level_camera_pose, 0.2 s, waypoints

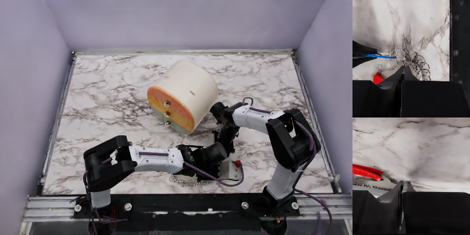R 157 944 338, -22 94 -25, 97 19 -15, 3. L 132 931 279, 57 82 3, -11 11 -99, 3. Camera 965, 0 87 49, 100 0 0
R539736335478594475597519485003 L533733320557582503489511401003

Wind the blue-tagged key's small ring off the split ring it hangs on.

R539738335480594474597517485000 L534734319560580500486511402000
